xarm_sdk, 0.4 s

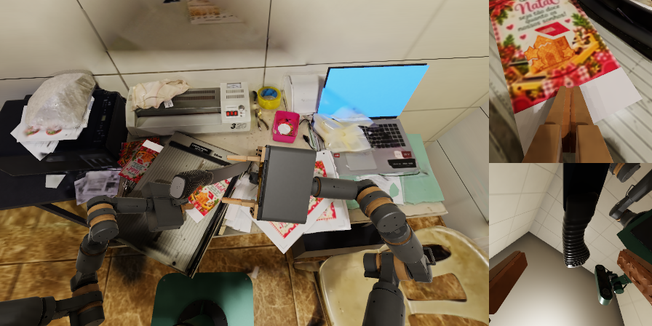R 316 -183 416, 2 98 20, -81 13 -57, 71. L 388 -26 56, 23 -60 -76, -93 -36 0, 0. Camera 137 -203 793, 49 -1 -87, -2 -100 0
right.set_servo_cartesian([315.8, -182.9, 416.4, -70.3, 52.7, 14.9])
right.set_gripper_position(841)
left.set_servo_cartesian([387.7, -25.5, 55.7, -179.8, -40.3, -69.3])
left.set_gripper_position(0)

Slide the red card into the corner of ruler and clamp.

right.set_servo_cartesian([312.2, -180.9, 414.6, -70.5, 52.6, 15.0])
right.set_gripper_position(850)
left.set_servo_cartesian([403.1, -9.1, 55.5, -179.7, -39.8, -69.0])
